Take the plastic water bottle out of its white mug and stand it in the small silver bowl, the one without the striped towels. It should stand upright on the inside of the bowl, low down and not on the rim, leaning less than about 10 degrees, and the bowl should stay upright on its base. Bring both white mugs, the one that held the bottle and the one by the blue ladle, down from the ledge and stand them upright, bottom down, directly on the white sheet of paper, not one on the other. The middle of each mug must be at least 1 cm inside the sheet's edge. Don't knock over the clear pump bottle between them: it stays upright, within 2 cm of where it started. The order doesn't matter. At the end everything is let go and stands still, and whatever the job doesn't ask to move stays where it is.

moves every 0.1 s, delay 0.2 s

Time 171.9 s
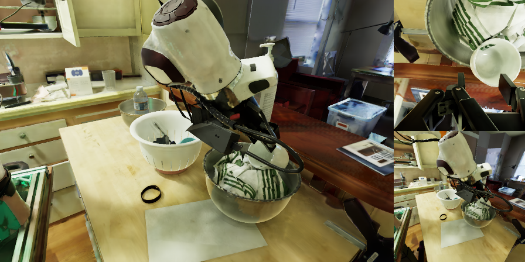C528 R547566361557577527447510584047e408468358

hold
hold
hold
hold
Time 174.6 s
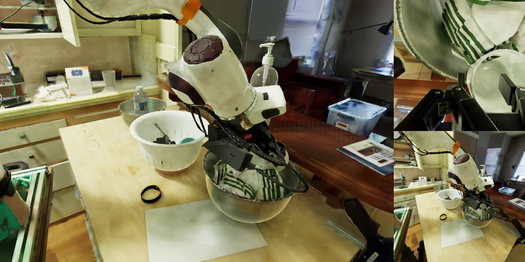C528 R556582368555579527447508585047e421476366

R509502497498499498460
R508503497498499498460
R507503496498500498460
R505503497499500499467
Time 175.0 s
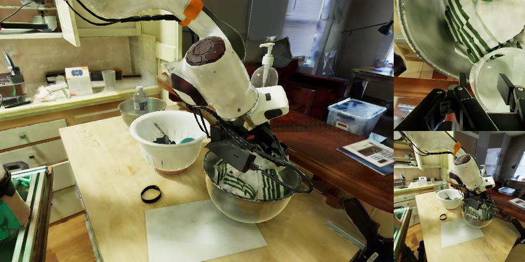C528 R557582368556578527447509584039e422477366

R503503498499500499477
R502501500500500500487
R501500501500500500493
R500500501500500500493
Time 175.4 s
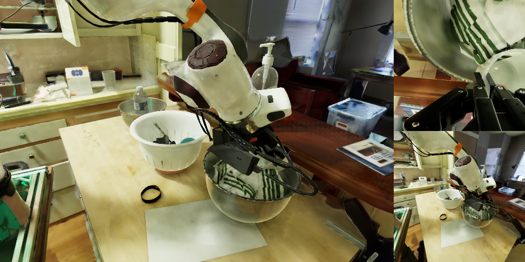C528 R558582367557578526447511584008e424478366

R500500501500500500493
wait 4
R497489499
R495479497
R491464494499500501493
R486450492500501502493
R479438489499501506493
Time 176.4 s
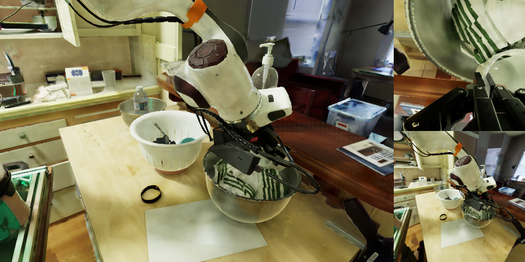C528 R559582367557578525446512584008e423477366

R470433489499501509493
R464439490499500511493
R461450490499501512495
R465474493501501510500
